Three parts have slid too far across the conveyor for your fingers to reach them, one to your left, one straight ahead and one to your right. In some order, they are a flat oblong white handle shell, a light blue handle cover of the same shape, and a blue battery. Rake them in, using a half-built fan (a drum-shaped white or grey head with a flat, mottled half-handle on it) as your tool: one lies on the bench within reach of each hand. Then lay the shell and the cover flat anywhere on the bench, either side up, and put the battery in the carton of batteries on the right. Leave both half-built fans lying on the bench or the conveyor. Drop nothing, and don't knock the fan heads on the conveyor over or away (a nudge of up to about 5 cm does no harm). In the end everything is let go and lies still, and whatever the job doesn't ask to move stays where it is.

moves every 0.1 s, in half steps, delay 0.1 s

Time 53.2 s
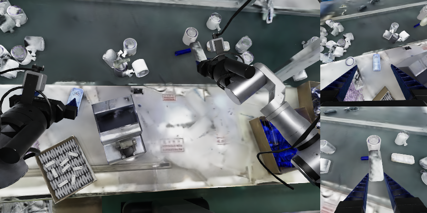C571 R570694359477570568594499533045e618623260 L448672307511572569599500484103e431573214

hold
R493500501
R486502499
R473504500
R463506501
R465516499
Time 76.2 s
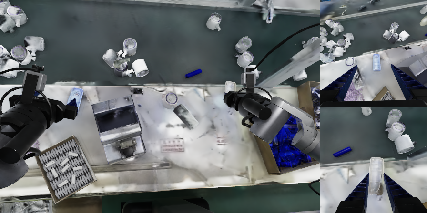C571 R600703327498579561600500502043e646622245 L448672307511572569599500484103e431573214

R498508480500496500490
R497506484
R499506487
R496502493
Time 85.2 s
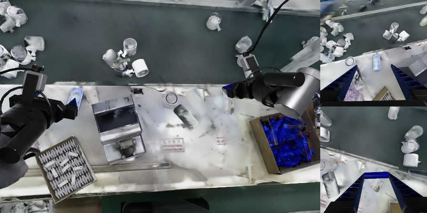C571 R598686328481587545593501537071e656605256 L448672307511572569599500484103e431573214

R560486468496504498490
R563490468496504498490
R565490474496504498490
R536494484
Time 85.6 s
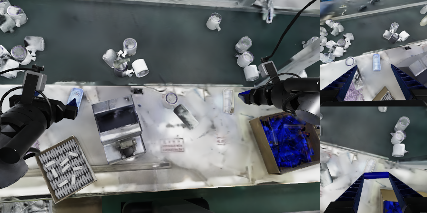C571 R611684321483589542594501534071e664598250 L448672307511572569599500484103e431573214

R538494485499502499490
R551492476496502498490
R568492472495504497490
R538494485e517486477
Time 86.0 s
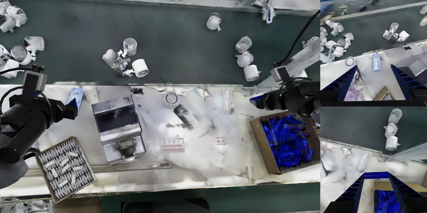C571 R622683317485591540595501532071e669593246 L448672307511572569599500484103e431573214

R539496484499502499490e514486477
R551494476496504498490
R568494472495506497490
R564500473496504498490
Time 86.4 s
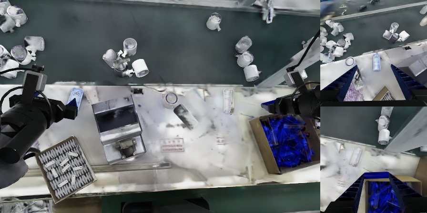C571 R632682312487592537595501530071e673587241 L448672307511572569599500484103e431573214

R566508471497504497490
R567510473495504497490
R560516474495504497490
R554518482
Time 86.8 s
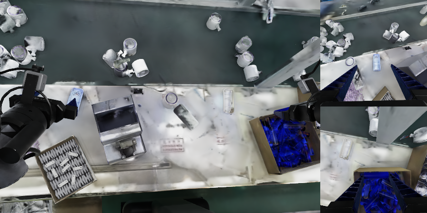C571 R645684307490593535596500527071e676581237 L448672307511572569599500484103e431573214

R541518480497502500490
R535514485496504498490
R523516493
R513518497
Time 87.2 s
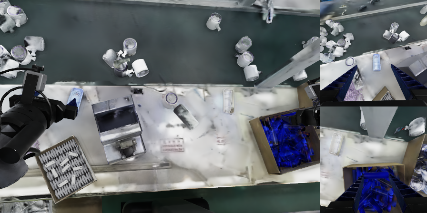C571 R651687304491594533597500526071e677580235 L448672307511572569599500484103e431573214

R506518495
R507516496
R507514496
R506508498
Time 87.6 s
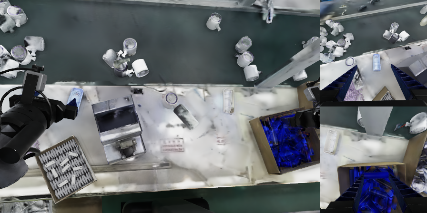C571 R652691303491594533597500526071e676582235 L448672307511572569599500484103e431573214

R503510500
R501512501
R500510500
R501502501501500499514
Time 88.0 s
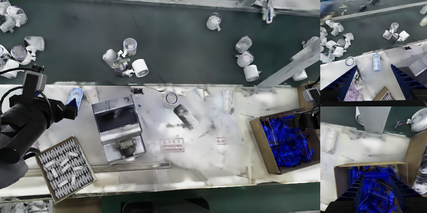C571 R653693303491594533597500526071e676583234 L448672307511572569599500484103e431573214

R500500503500500500512
R499500501500500500509
hold
hold
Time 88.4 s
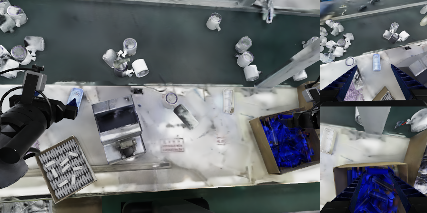C571 R653693303491594533597500525081e676584235 L448672307511572569599500484103e431573214

hold
hold
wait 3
R500490500
R500480500
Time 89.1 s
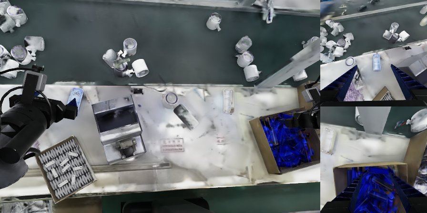C571 R653692303491594533597500526081e676582234 L448672307511572569599500484103e431573214

R501456501
R500436503
R501426504500500500521
R500424503500498500521
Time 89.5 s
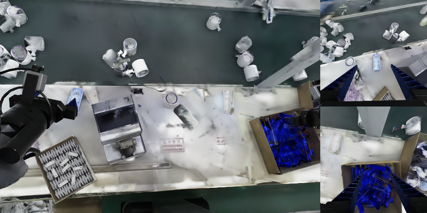C571 R653683303491594533597500525086e678576234 L448672307511572569599500484103e431573214

R500442503501498499511
R498462504
R497484500
R500494503
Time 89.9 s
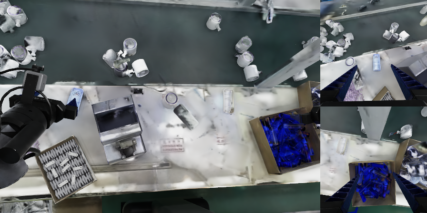C571 R653673303492594533597500526101e678566234 L448672307511572569599500484103e431573214

hold
hold
hold
hold
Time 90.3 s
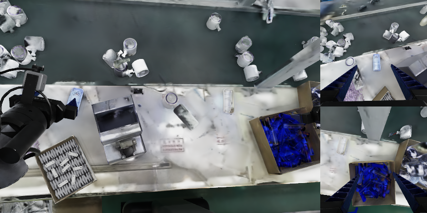C571 R653673303492594533597500526101e678566234 L448672307511572569599500484103e431573214

hold
hold
hold
hold
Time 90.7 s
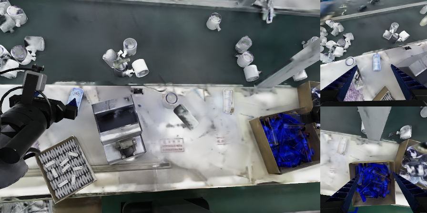C571 R653673303492594533597500526101e678566234 L448672307511572569599500484103e431573214

hold
hold
hold
hold
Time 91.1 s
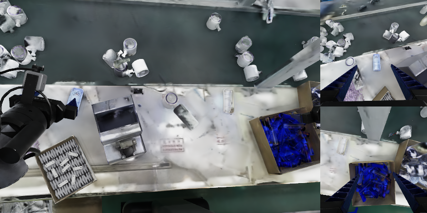C571 R653673303492594533597500526101e678566234 L448672307511572569599500484103e431573214

done
